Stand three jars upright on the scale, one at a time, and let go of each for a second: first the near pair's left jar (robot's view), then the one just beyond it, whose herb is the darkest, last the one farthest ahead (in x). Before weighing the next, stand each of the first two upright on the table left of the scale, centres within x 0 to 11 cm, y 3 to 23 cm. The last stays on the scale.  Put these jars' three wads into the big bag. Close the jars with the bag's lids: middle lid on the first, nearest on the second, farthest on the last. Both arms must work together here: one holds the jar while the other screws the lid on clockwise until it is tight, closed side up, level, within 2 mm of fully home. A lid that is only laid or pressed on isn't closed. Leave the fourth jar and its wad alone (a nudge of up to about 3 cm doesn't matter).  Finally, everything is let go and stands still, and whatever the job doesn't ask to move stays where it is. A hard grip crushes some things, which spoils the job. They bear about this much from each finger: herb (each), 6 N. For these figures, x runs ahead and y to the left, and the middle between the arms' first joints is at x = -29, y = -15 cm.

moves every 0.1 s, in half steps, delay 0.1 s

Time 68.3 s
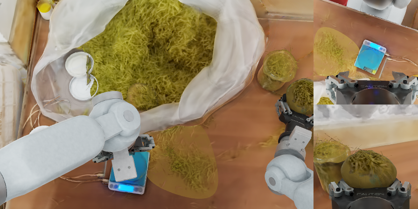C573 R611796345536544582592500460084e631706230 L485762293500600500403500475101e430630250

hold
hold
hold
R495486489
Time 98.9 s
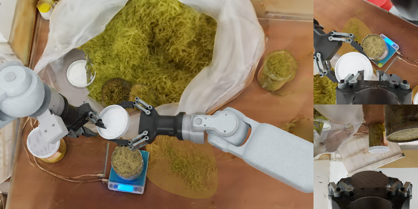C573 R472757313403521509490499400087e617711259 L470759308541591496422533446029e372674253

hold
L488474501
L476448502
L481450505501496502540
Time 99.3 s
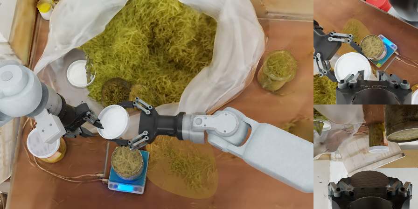C573 R472757313403521509490499401087e617711259 L468756308541591496422532446029e372674252

L488468501500492506540
R501502502458510505500 L492480492499488511540
R500502500414518510500 L495482487499484513540
R499502498399520510500 L496486478498480515530
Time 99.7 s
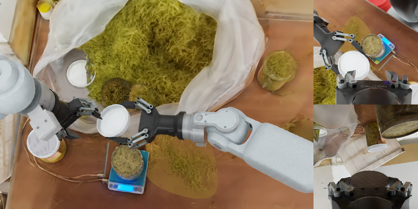C573 R472757314403521510485476404087e617711259 L465750307536593499425528440077e372671249

R500502500399522510500 L497490474497476519517
R500500500403522509500 L498494476497478519505e529448492
R499504496401520509500e497492505 L498498478496482516500e531448492
R499502498402520511500e496488507 L497500482496482516500
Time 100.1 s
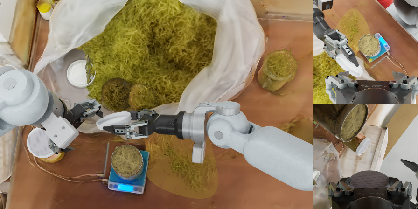C573 R472757314403521510477416451087e617712259 L465747303524597501433518428101e376664247

R499506498401522509500 L497498482498482515500
R499506498401522507500 L497496480498482515500
R498504492401518509500 L499496480498482515500
R498502494401518509500 L499496482498482515500
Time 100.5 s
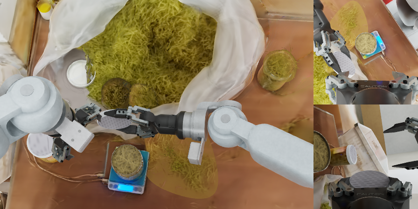C573 R472757314403521511483405527087e617709260 L464747300513599502443509418101e382656246

R499506498401520509500 L499496482498482515500e549446489
R499506498401522509500 L499496482496482516500e558440483
R499508496401520507500 L494498485498482515500
R498506494401518507500 L496500493500488508500
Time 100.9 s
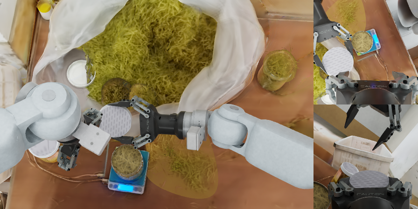C573 R472757314403520511499450587087e616707261 L464746295503600501454502411101e391646245

R499504496401520509500e503518497 Le530470482
R521514478445510504500e518520475 Le533468477
R542522456488498501500 L496500501
R547524451
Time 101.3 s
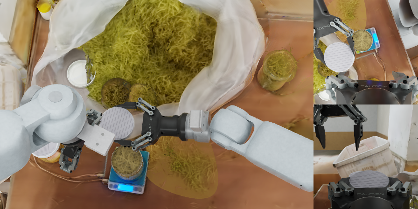C573 R475758312403521509510500600087e618709258 L464745295500600501457501410101e396641242

R545526449498496501500
R541526450 Le525478485
R537524458499496502500 Le530474482
R524516467 L497500503
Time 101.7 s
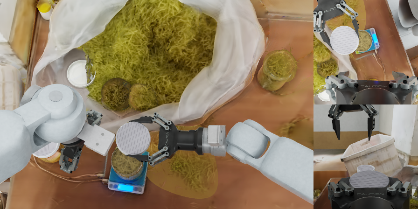C573 R485763303402521508508500600087e624710249 L464745295500600501457501410101e398639241

R521518476
R516516475
R515518478 Le522484488
R511514479 Le523482486
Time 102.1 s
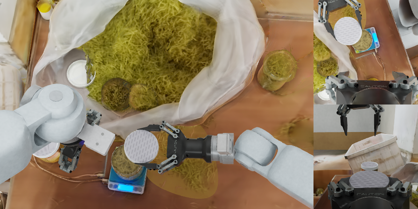C573 R490766299402520507507500600087e626711244 L464746295500600501457501410101e399638240

R508512483
R506508484
R507508486
R507508486
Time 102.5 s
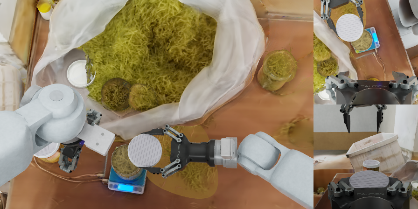C573 R492768297402520507507500600087e627711242 L463746295500600501457501410101e401636238

R505508486
R505508486 Le513490495
R501506489 Le513492495
R498504492e499492504
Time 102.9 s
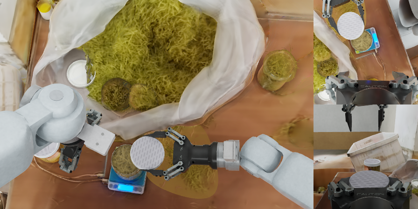C573 R493769296402520507507500600087e627711240 L464746295500600501457501410101e403636238

R498502492e497492505
R497500495
R497500495
R497500495
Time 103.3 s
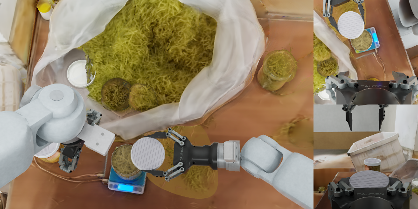C573 R493769296402520507507500600087e627710241 L463746295500600501457501410101e403635237

R497500497
hold
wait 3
R481506497
R459510494
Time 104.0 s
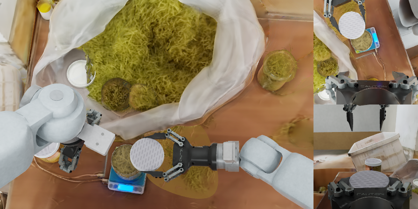C573 R492769295402520507507500600087e627711242 L464746295500600501457501410101e403635237

R449512488
R454512491
R469508493
R476508494
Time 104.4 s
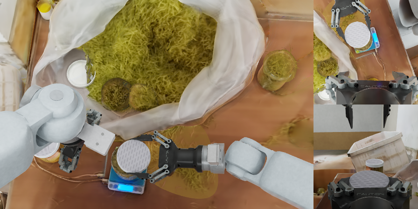C573 R483771294402520507507500600087e624712248 L464746295500600501457501410101e403635237

R479510497
R480510495e486494526
R489512499e489492521
R498514501
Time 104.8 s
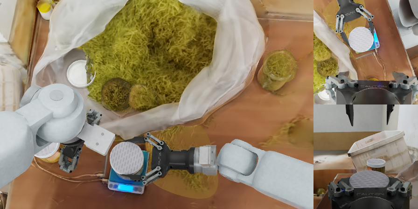C573 R479773293402520506506501600087e622713253 L464746295500600501457501410101e403635237

R501516504
R501514504
R502512501
R503512503
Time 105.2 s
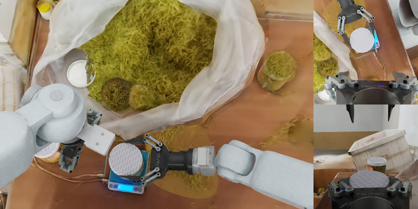C573 R479775293402520506506501600087e620713254 L464746295500600501457501410101e403635237

R503514503e493492512
R502510501e494490510
R503504503
R501500504
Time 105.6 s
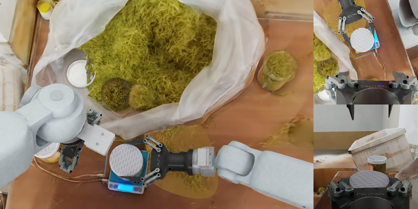C573 R479777293402520506506501600087e620712256 L464746295500600501457501410101e403635237

R501500504
R501500504
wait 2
R501502502499500498515
R501500502500500500515
R500500500500500500512
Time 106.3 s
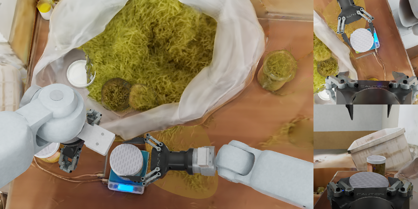C573 R479777293402520506507500600093e620712256 L464746295500600501457501410101e403635237

hold
hold
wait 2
R498518499499500496500 L518520497
R496536499498500494500 L536538497
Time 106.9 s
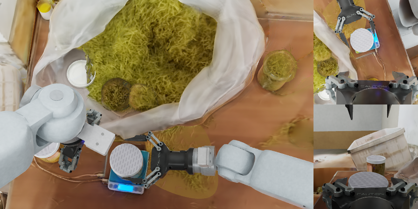C573 R479778293402521506507500600101e619712256 L464746295500600501457501410101e404635238

R496546499500500494500 L543548489
R499546502500500492500 L543546491
R496542501498500494500 L539542490
R497536503500500494500 L533536491e548490527
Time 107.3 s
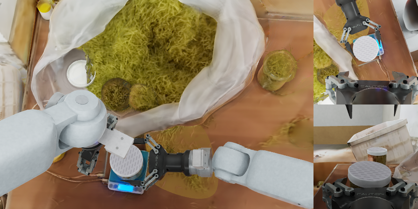C573 R478786293403525506506500600101e617714259 L473755295500600501458502409101e410634246

R499530502e485494522 L527530493e548488519
R501516504e486486518 L511518495
R503506503499500498460 L509516494
R501500504500500500460 L513516495
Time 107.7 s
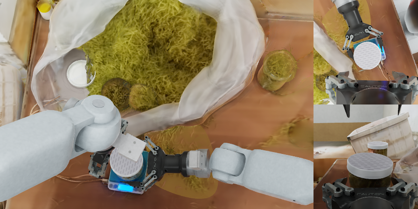C573 R477791293404528506506500600096e615714263 L477760294500600501457501410101e418633250

R501500502500500500460 L513516493
R501500502500500500460 L511512495e523496509
R501500502500500500460 L511512495e522496507
R501500502500500500460 L508510498
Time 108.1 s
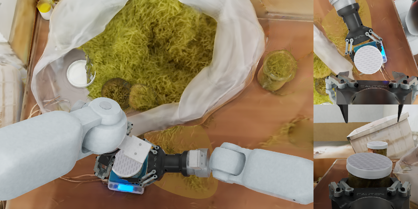C573 R477791293404528505506501600084e614713263 L480762294500600501457501410101e421633252

L507510496
L508508498
L508506498
Re495490505 L504504499
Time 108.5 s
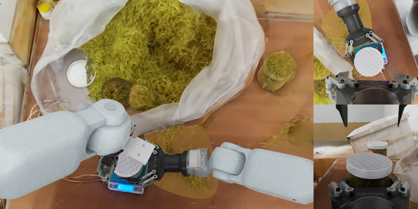C573 R477791293404528505506501600084e614713263 L481764293500600501457501410101e423633253

Re495490505
hold
hold
hold
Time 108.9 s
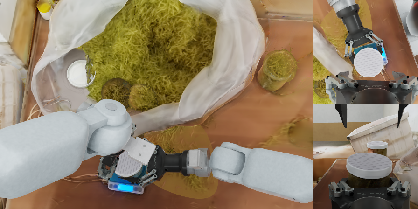C573 R477791293404528505506501600084e614712264 L482764293500600501457501410101e423633254

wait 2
L508526498
L514546498
L508538492496502501500
L505530495
L506530498
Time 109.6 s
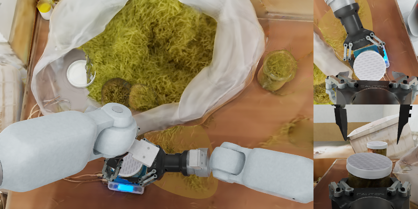C573 R477791293404528505506501600084e614712264 L484771293500600501457501410101e426635259

L503528497
L501520496
L498518494
L499516496
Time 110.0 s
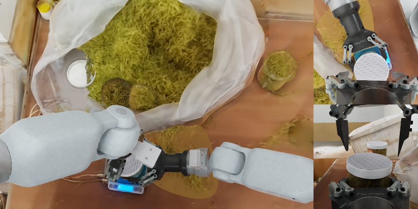C573 R477791293404528505506500600084e614712264 L485776294501600501456501410101e428637263

L497516495
L497514497
L495514497
L495514497
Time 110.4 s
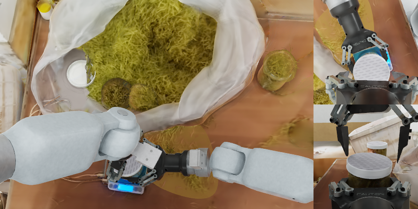C573 R477791293404528505506500600084e614712264 L485779293501600501456501410101e429638265

L497512497
L497508497499500502494
L497504497499500502494
L497500497500498500488e493504504
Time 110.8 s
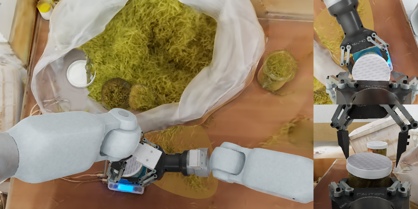C573 R477791293404528505506500600084e614712264 L485780293500600501456500410098e430639267

L497500497500498500488e491504504
L499502496498500501488
L499500498500500500488
L500500500500500500494
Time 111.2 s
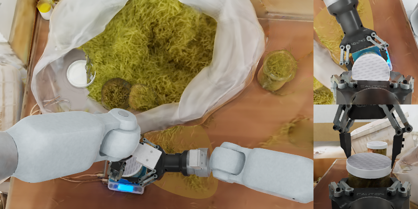C573 R477791293404528505506501600084e614712264 L485781293500600500457500410088e429639267

L500500500500500500494
L500500500500500500494
L500500500500500500504
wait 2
L500500500500532500500
L500502500500562500500
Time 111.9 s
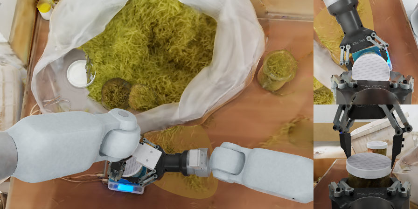C573 R477791293404528505506501600084e614712264 L485780293500600500452500412087e429640267

L500506500500570500500e476520521
L500508500500570500500e466528527
L501510498498570501500
L499506498498570501500
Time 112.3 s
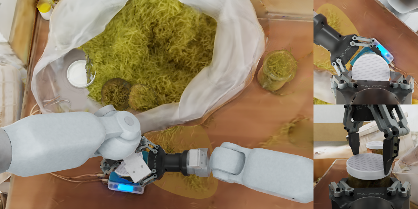C573 R477790294404528506506501600084e614712264 L485781293500600501415500447088e425643270

L499502498500570500500e473522517
L499498498499570498500e464528520
L501498498499570498500
L502502499500570500500
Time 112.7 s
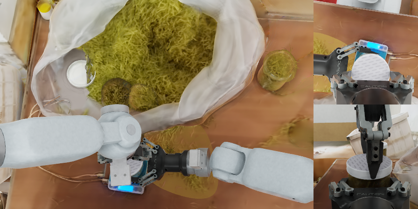C573 R477790293404528505506500600084e614712264 L485781293500600500400500498088e420646273

L502506499500572500500
L502504499500572500500e467538525
L500500500500500500500
L500500500500500500500
